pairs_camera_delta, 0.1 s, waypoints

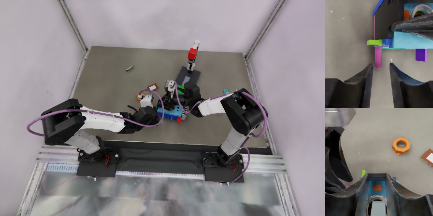R -16 -27 897, -95 -7 30, 22 -82 53, 27. L -39 57 914, 38 -27 89, 92 1 -39, 29. Camera 869, 2 -49 -87

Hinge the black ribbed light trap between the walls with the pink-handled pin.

R: position x=+4 y=+2 z=+1 rotation rx=-0.2 ry=+0.1 rz=+0.0 grip=-3 | L: position x=-7 y=-4 z=-2 rotation rx=+1.1 ry=-0.2 rz=-2.5 grip=+1
